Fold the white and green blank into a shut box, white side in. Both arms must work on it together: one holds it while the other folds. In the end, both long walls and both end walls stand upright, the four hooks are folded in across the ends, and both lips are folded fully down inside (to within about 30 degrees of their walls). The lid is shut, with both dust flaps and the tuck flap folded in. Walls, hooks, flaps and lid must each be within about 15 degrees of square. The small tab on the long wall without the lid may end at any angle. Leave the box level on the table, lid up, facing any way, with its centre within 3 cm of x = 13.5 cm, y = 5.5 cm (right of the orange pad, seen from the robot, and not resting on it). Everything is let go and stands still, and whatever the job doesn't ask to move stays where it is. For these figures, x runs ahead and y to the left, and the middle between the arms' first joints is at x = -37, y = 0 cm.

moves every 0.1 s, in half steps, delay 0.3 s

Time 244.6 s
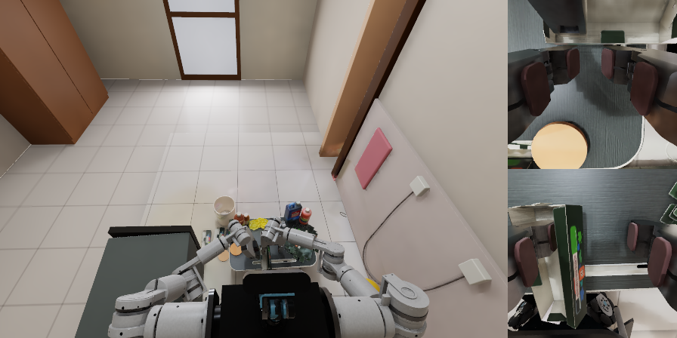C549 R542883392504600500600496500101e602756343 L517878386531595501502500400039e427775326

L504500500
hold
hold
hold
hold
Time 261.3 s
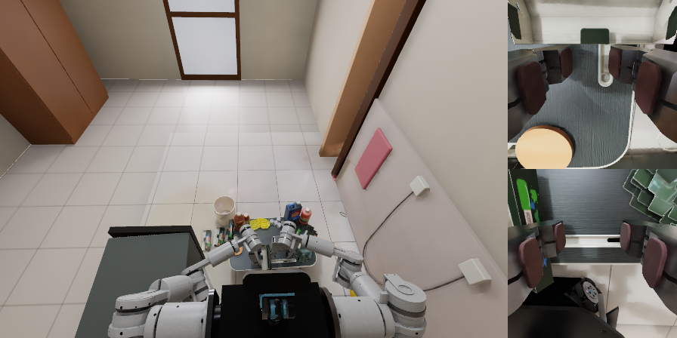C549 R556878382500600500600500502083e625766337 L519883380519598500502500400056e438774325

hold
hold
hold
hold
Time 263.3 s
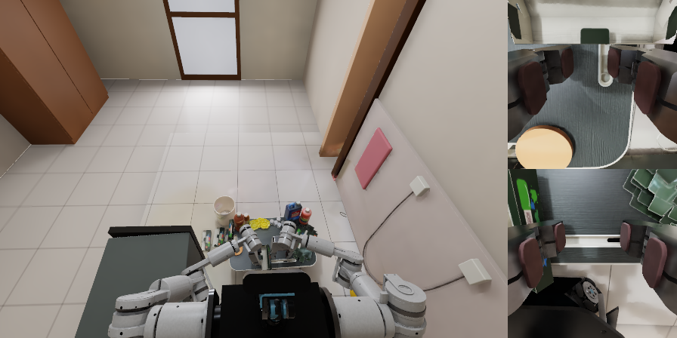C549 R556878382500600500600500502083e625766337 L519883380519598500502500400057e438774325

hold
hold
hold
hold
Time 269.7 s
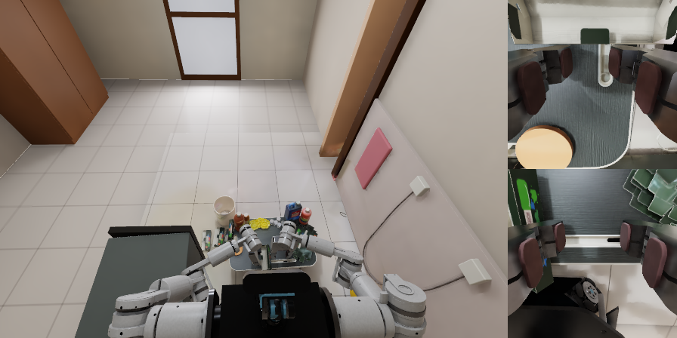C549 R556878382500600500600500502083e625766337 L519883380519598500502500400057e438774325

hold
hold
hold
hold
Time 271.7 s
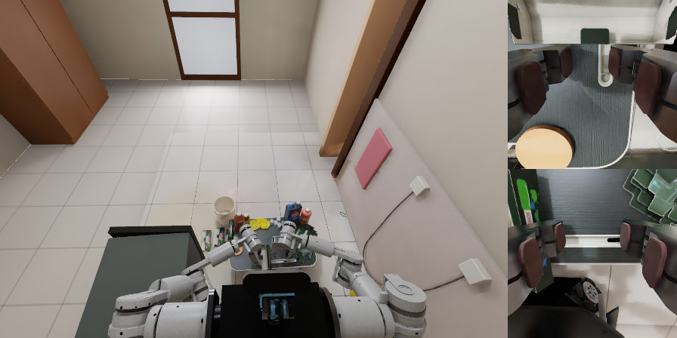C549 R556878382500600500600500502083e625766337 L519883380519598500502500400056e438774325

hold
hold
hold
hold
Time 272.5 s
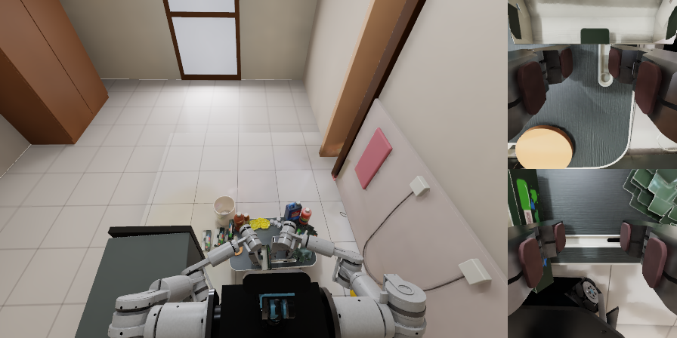C549 R556878382500600500600500502083e625766337 L519883380519598500502500400055e438774325

hold
hold
hold
hold
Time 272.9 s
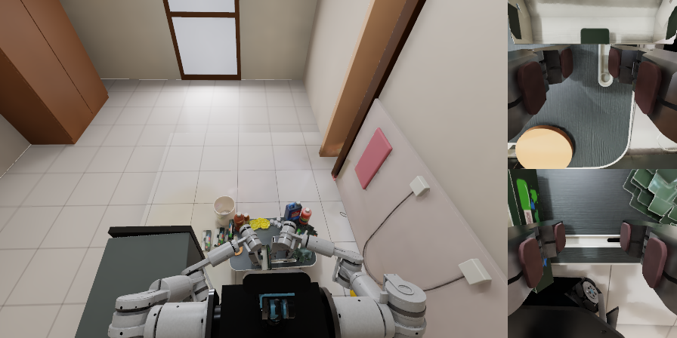C549 R556878382500600500600500502083e625766337 L519883380519598500502500400055e438774325

hold
hold
hold
hold
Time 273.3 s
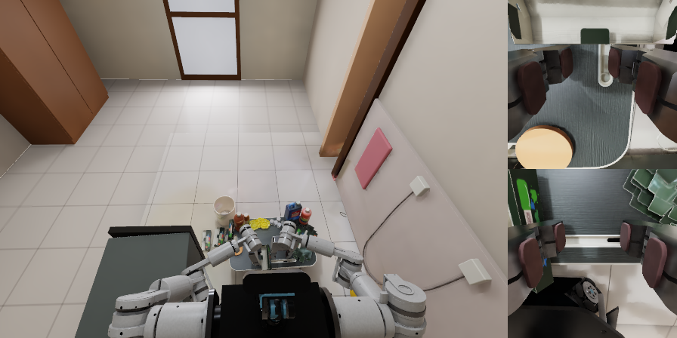C549 R556878382500600500600500502083e625766337 L519883380519598500502500400055e438774325

hold
hold
hold
hold
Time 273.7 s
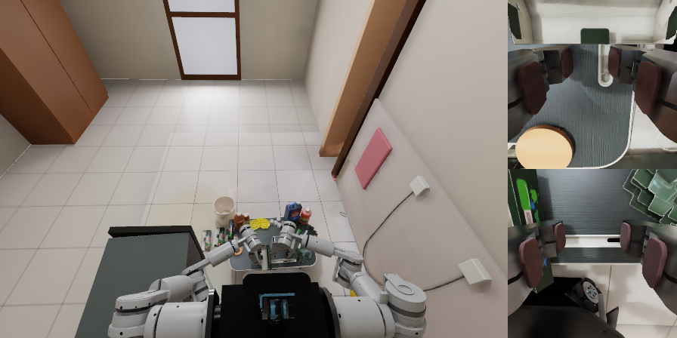C549 R556878382500600500600500502083e625766337 L519883380519598500502500400056e438774325

hold
hold
hold
hold
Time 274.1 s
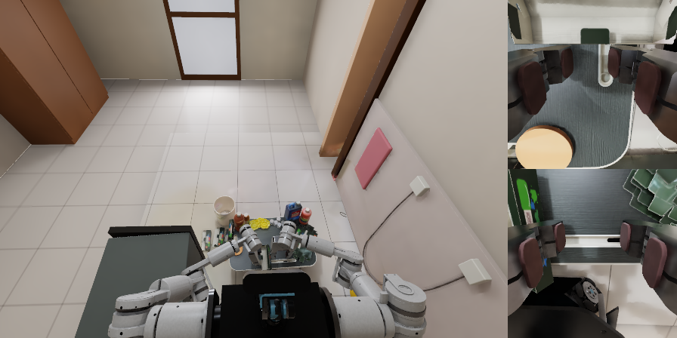C549 R556878382500600500600500502083e625766337 L519883380519598500502500400056e438774325

hold
hold
hold
hold
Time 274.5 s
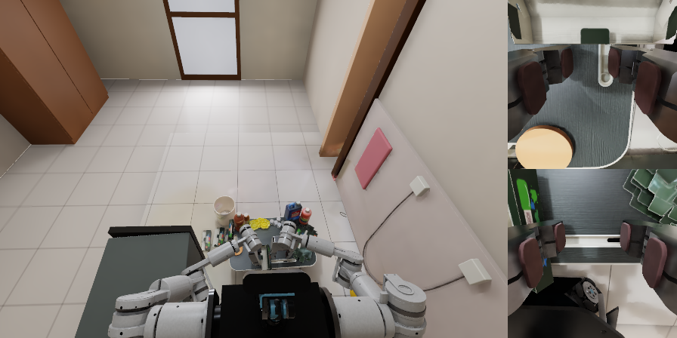C549 R556878382500600500600500502083e625766337 L519883380519598500502500400055e438774325

hold
hold
hold
hold
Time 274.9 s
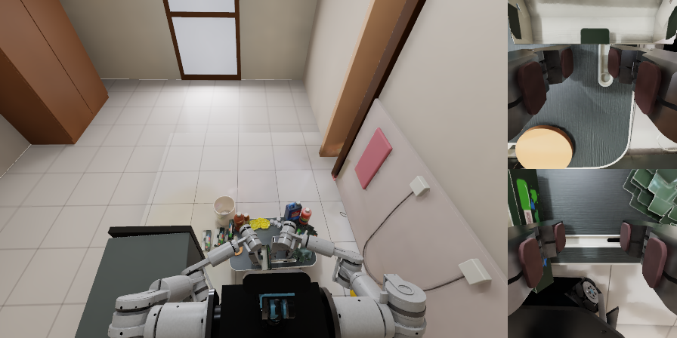C549 R556878382500600500600500502083e625766337 L519883380519598500502500400056e438774325

R497502501500498500500
R495502502
R493502501
R493500501500498500500
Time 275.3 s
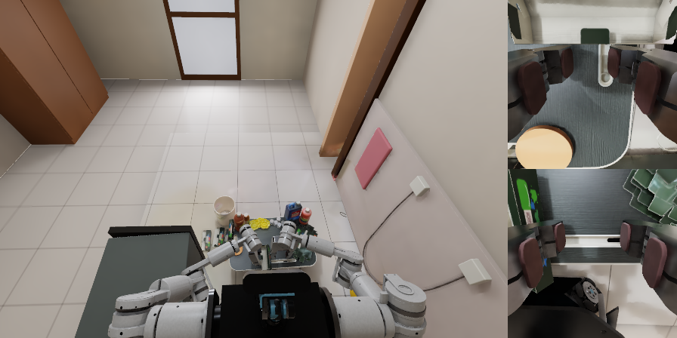C549 R556878382500600500600500502083e625766337 L519883380519598500502500400056e438774325

R496500500
R495498502
R494494499
R492492499
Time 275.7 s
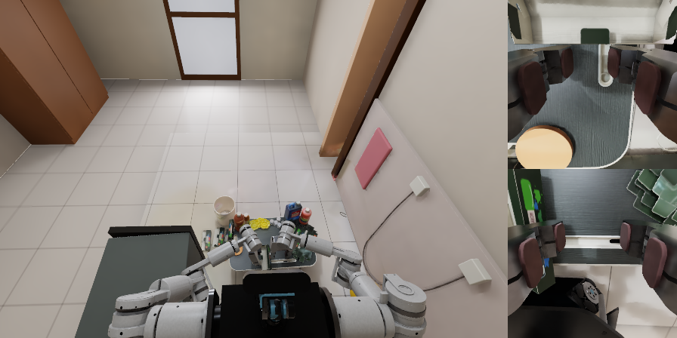C549 R555878382500600500600500503083e623765337 L519883380519598500502500400056e438774325

R491494501
R491494501
R491492501
R494496499
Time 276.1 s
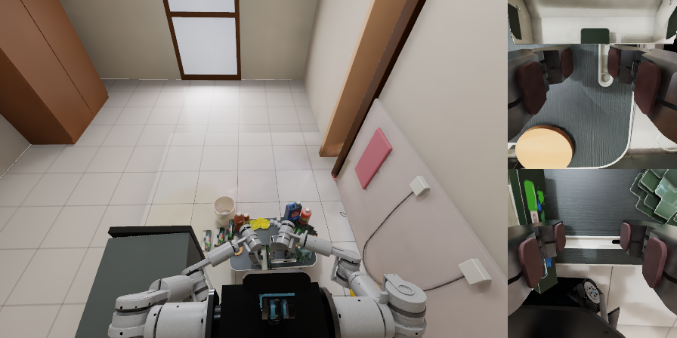C549 R553877382500600500600500504083e622765337 L519883380519598500502500400058e438774325

hold
hold
hold
R498498499
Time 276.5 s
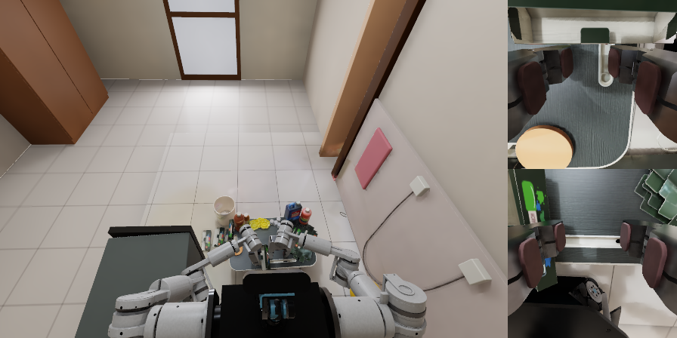C549 R552876382500600500600500504083e621764338 L519883380519598500502500400057e438774325

R496498498
R494498499
R496496500
R496496500
R496498500
R496498500
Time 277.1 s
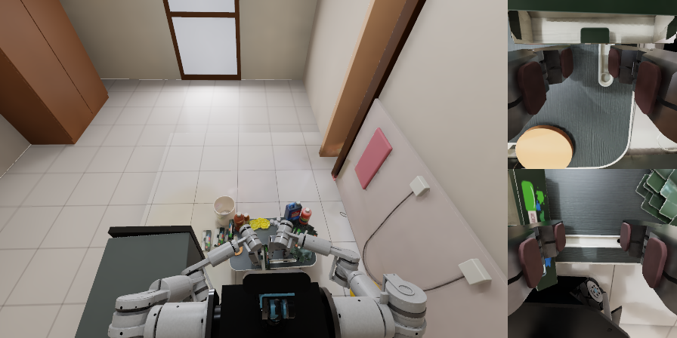C549 R551876382500600500600500504083e621764338 L519883380519598500502500400057e438774325

R496498500
hold
R496498498
R496498500
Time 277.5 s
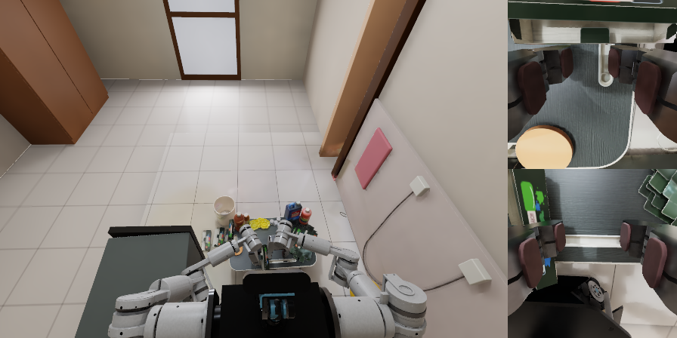C549 R550875382499600500600501504083e620764338 L519883380519598500502500400057e438774325

R496498500
R496498500
hold
hold
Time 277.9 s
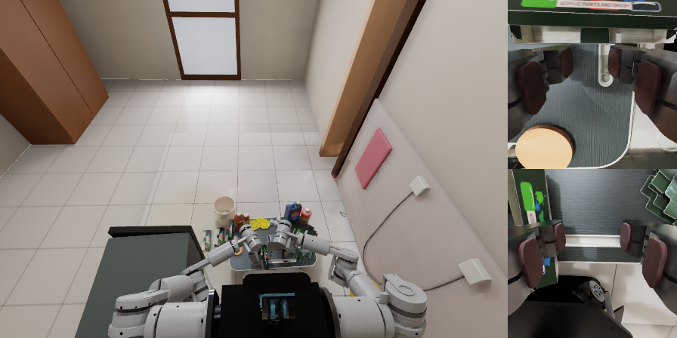C549 R549875382499600500600501504083e619764338 L519883380519598500502500400057e438774325

hold
hold
hold
R498500499
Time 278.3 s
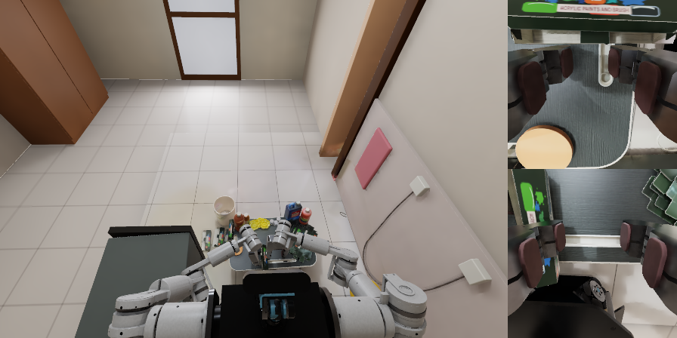C549 R548875382499600500600501504083e619764338 L519883380519598500502500400057e438774325

R496500500
R496500500
R494498499
R496498498
R496500498
R494500499
R494500499
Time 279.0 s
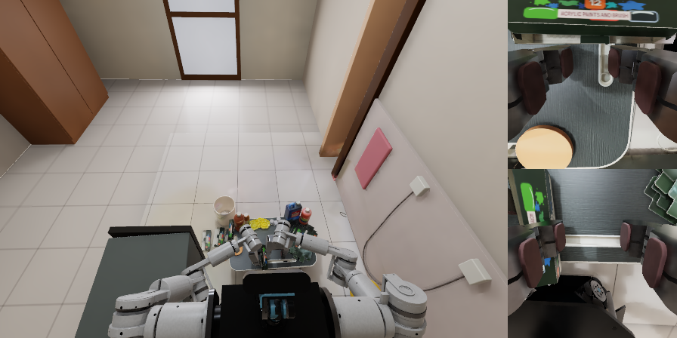C549 R547875382499600500600501504083e618764339 L519883380519598500502500400057e438774325

R496500500
hold
hold
hold
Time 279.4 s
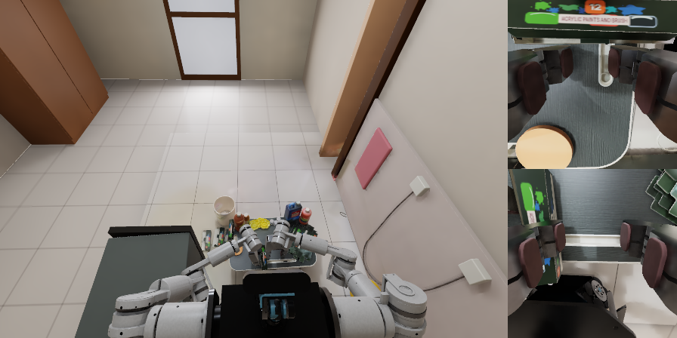C549 R547875382500600500600500504083e617763339 L519883380519598500502500400057e438774325

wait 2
R496492498 L489494500
R492484499 L478488500
R492484499 L478488500
R485486500 L480484500
R480490500 L485480500
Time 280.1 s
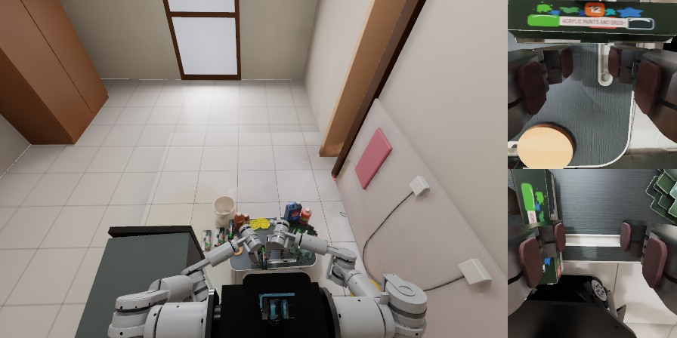C549 R547874382500600500600500504083e617763339 L518882380519598501502500400057e437774325

R478492500 L489480500
R489496500 L494488499
R489498500 L493488501
R487500499 L491484501
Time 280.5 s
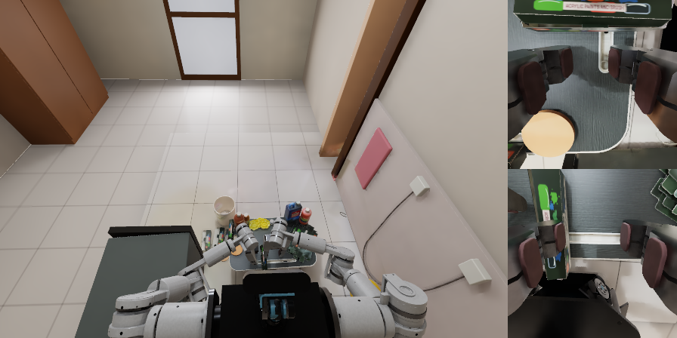C549 R542871382500600500600500504083e614762340 L514878380519598501502500400057e433775325

R486500498 L493484501
R487500499 L494486499
R489500500e488488508 L494488499
R494500499e492488509 L496494500
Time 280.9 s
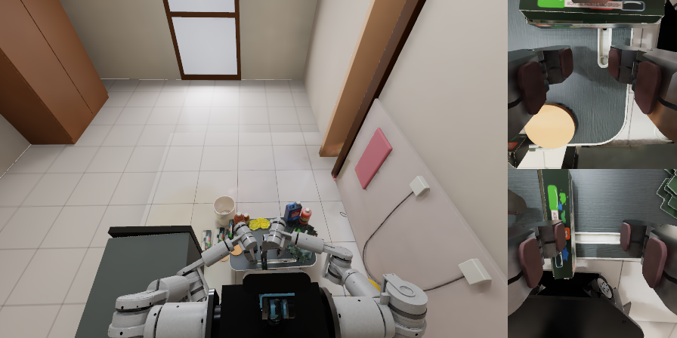C549 R540871382500600500600500504083e612761340 L512875379519598500502500400057e432776325

L497494501
R499502502 L496492500
L496490500
L496492500
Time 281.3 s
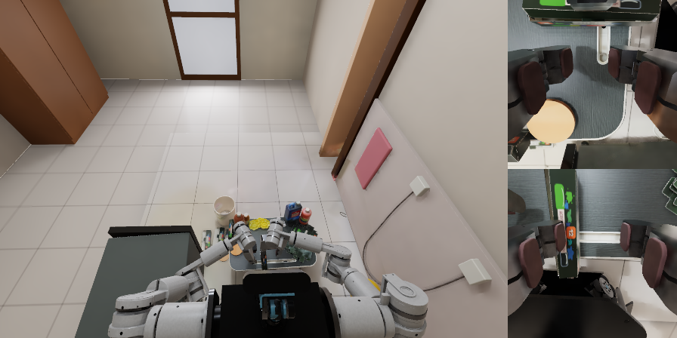C549 R539870381500600500600500504083e610760341 L511874379519598500502500400057e431776325

L496492500
R500502500 L496494498
L498494499
R500502500 L497494501
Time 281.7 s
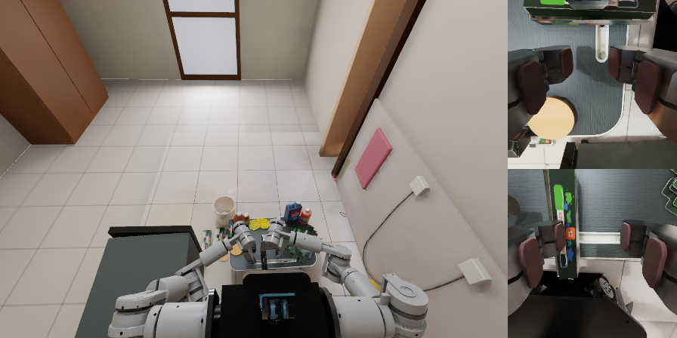C549 R539871382500600500600500504083e610760341 L510872379519598500502500400057e430776325

L497494501
R498502499 L498496499
Re497492507 L498496499
Re497490507
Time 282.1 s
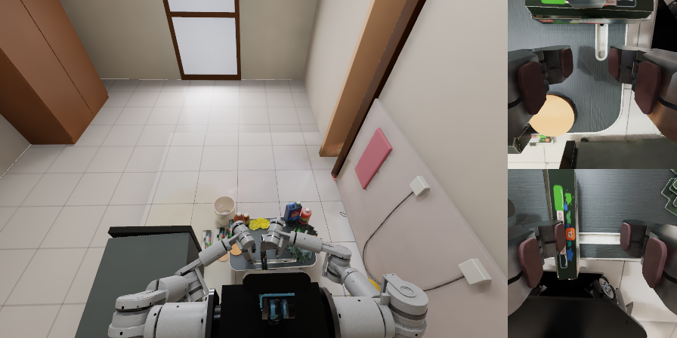C549 R539871382500600500600500504083e610760341 L510871379519598500502500400057e430776325

R501502503
R498504499
R498506499
R498506499
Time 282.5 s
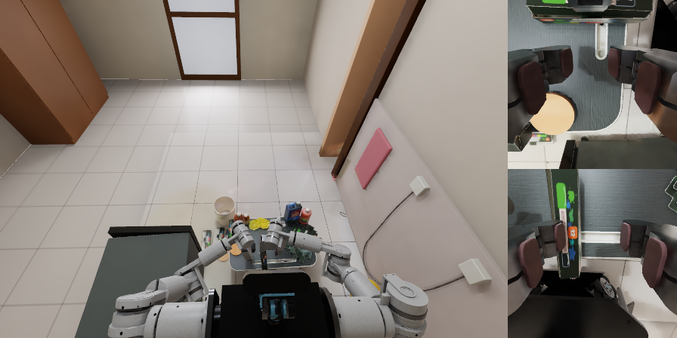C549 R538871381500600500600500504083e610759342 L510870379519598500502500400057e429776325

R498504499
R498504499
R498506499
R500506500
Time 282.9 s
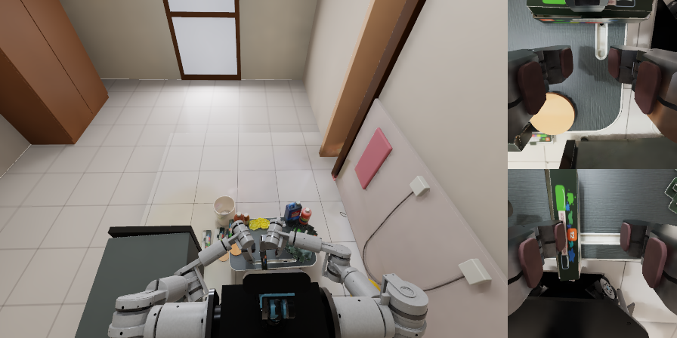C549 R538872382500600500600500503083e610759341 L510870379519598500502500400057e429776325

hold
hold
hold
hold
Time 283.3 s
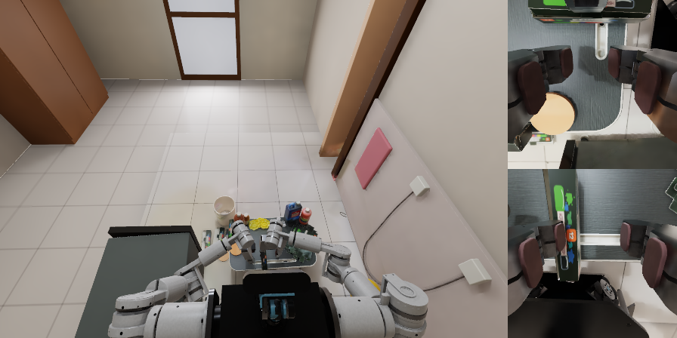C549 R538873382500600500600500503083e610760341 L510870379519598500502500400057e429776325

hold
hold
hold
hold
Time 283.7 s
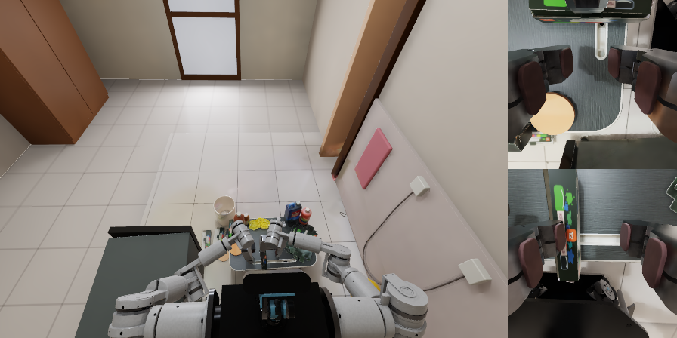C549 R538873382500600500600500504083e610760341 L510870379519598500502500400057e429776325

hold
R498502499
R498504499
R500504500
R500506500
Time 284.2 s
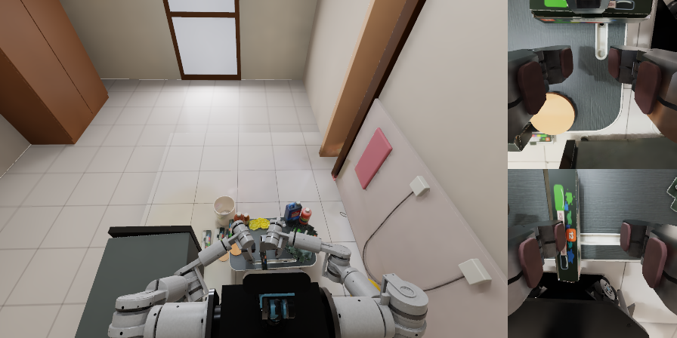C549 R538873382500600500600500504083e610760341 L510870379519598500502500400057e429776325

hold
hold
R498494499
R496486498
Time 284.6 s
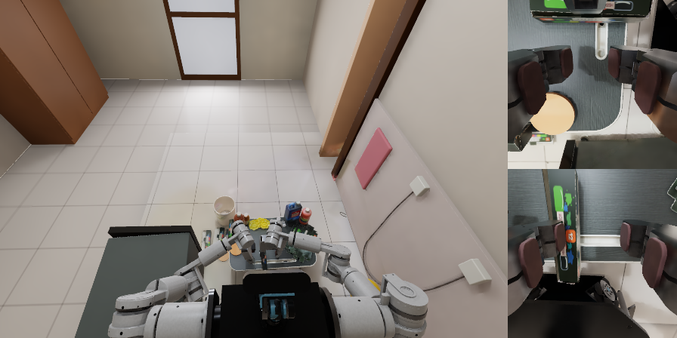C549 R538874382500600500600500503083e610760341 L510870379519598500502500400057e429776325

R496484500
R496484500
R497492501
hold
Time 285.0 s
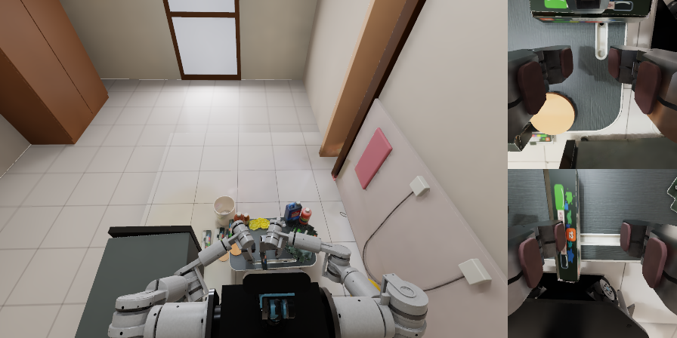C549 R538872382500600500600500504083e610759341 L510870379519598500502500400057e429776325

hold
hold
hold
L492492503
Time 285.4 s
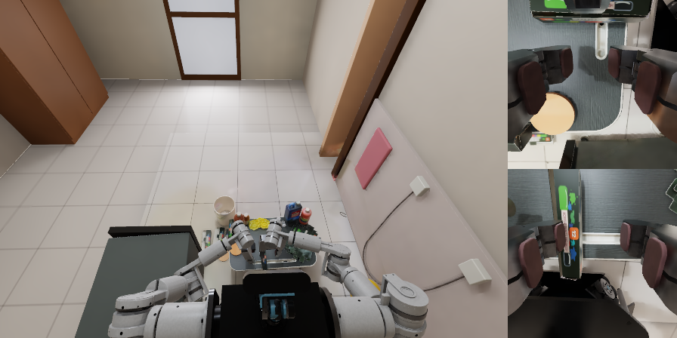C549 R537871382500600500600500504083e609759342 L510870379519598500502500400057e429776325

L482486506
L480482507501498498500
L480482507
L478484506
L481484505
R494500498 L482484506
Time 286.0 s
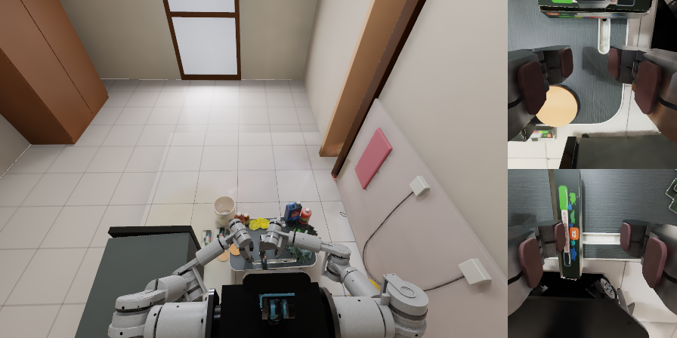C549 R537871382500600500600500504083e609759342 L506867380520598501503500400057e426776325

R488500497 L482484507
R484500497 L480482507
R484500497499502497500 L480482507501500498500
R484500496 L480482507
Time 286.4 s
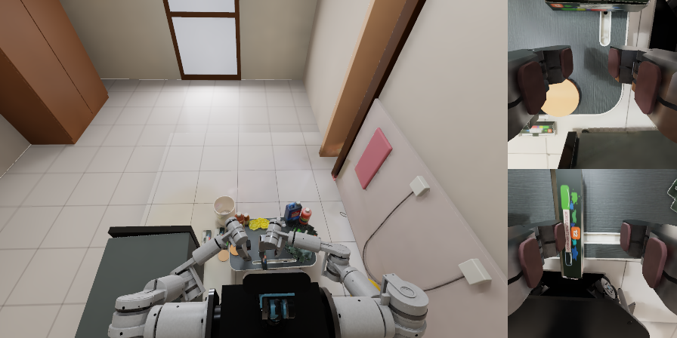C549 R536871381500600500600500504083e608758342 L502863381520598500504500400057e423776326

R486498496 L481486505
R488502497 L482486506
R486506498 L482482507499500497500
R486506496 L479482508
